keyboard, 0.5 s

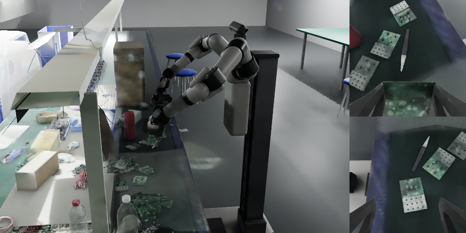R -72 697 1997, 8 70 -71, -99 0 -11, 76. L -95 714 1725, 5 67 74, 97 14 -20, 54. Camera 828, 0 34 94, 100 0 0

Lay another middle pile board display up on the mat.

R> a6 f5 s45 k11 l1 L> d2 r6 w10 i11 q3 l3 x10
